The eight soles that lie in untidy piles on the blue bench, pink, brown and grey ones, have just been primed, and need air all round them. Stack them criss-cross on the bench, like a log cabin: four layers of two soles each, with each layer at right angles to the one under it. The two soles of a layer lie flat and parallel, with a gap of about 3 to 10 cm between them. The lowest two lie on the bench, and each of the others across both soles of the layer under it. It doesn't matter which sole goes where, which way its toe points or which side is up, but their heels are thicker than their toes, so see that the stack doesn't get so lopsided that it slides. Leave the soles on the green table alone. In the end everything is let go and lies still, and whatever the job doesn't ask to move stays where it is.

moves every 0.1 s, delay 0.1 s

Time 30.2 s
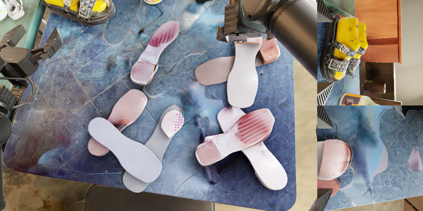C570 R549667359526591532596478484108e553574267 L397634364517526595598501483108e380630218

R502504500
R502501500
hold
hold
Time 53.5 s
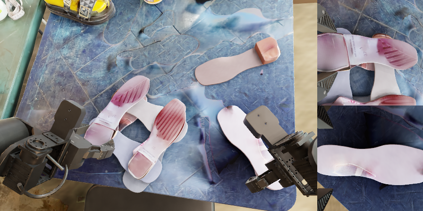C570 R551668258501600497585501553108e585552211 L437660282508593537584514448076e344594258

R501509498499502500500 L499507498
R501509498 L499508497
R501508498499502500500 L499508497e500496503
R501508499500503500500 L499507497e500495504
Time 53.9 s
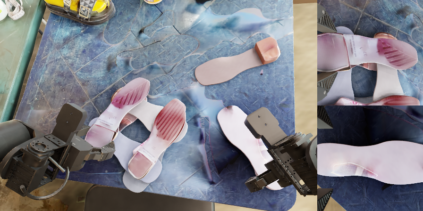C570 R552671257501600496586501551108e585553212 L437662281508593536584513448076e344594258

R501508499 L498506499
R501505497 L499504500
R500502498 L499502500
L499502500
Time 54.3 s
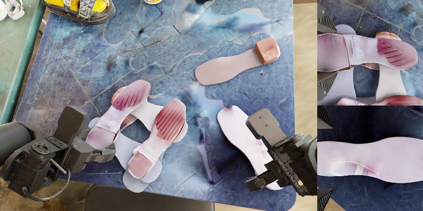C570 R552673257501600496587501549108e585553213 L436663281508593537584513448076e344593259

L499502500
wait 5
R500500500499500500460 L499501500500500501532
R500500500500500500460 L499500500500500501532
R500500501500500500460 L500500500500500500529
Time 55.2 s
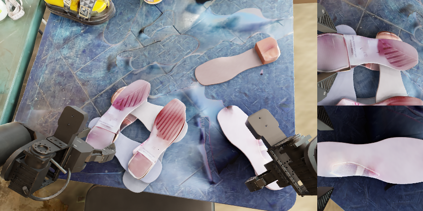C570 R552673257501600496587501549088e585554213 L435664282507593537585514449092e344593259

R501499500500500500460 L502499499500501499515
R500499499500500500460 L502499499
R500500500500500500460
R500500501500500500460
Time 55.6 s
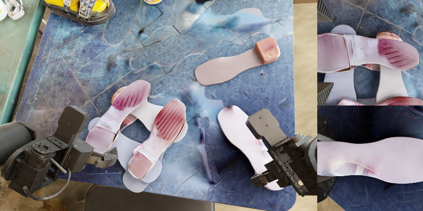C570 R552673257501600496587501549067e585553213 L436664281507593537584514448108e344593259

R500500500500500500460
R500489500 L499487500
R500478500 L498475500
R501467503 L490463507
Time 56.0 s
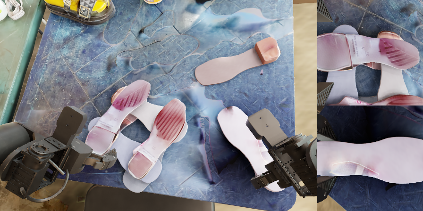C570 R552669256500600495587502549067e585552211 L436660280507593536584513448108e342590259

R501461504 L481457510
R501475505 L486471510
R501491505 L497489506e496489503
Le500495504
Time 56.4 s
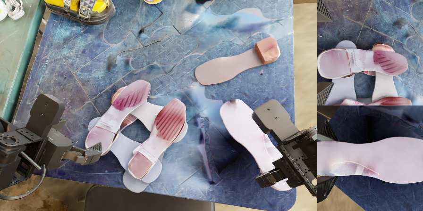C570 R552659257501600496587502549067e585549208 L431649282508593536584513448108e338584259

hold
hold
hold
R496488501500498500490 L491498504
R493476501500496501490 L481496507499499499500
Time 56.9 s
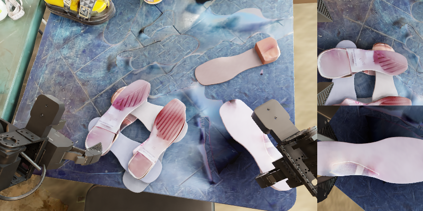C570 R551658256501600495587502550067e585549208 L430649282508593536584513447108e336581258

R482477505502495501490 L475494510498498499500
R472483505502495500490 L474493510
R467487503501494501490 L476493510499498499500
R466492505500494501490 L476493509
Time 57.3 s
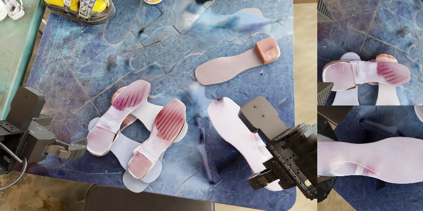C570 R542650257500600496583502556067e585550211 L420647285509594533585510449108e329574250

R465497505500494501490 L474493511499498498500
R464500503500494501490 L475494510
R464500503501494501490 L474494511499498499500
R462501502500494501490 L474494510498498499500
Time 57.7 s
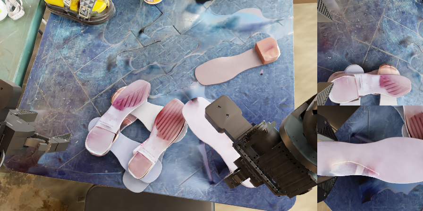C570 R528648259500600498578501562067e583556222 L410645287512594531586506449108e323567242

R463502501499494501490 L473494512499497499500
R463502501499494502490 L474494511
R463501502500495501490 L473493511499498499500
R464501502500495501490e486526529 L475493511499498499500
